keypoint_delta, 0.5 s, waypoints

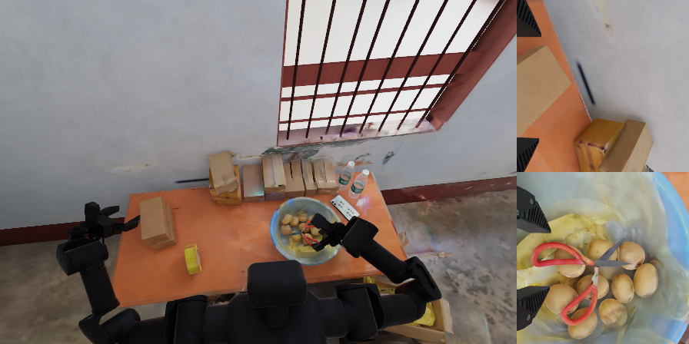R 265 1238 455, -26 94 21, 54 -4 84, 67. L -560 1069 522, 33 60 73, 92 -2 -40, 108. Camera 1336, -1 83 56, 100 1 0

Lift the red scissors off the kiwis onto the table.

R480507506515504492504505488
